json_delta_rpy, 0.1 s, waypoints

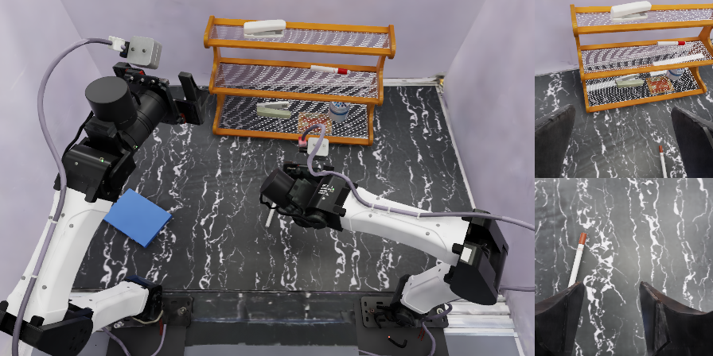R 247 -67 178, 82 -7 -57, -9 -100 -1, 54. L 324 176 428, 93 -34 -11, -33 -94 12, 92. Camera -189 4 946, 52 2 -86, 1 -100 -2

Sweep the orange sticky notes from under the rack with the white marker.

{"right": {"position": {"x": -4.2, "y": 18.1, "z": -14.7}, "rotation": {"roll": 0.7, "pitch": -2.4, "yaw": -1.5}, "grip": 0.50}}
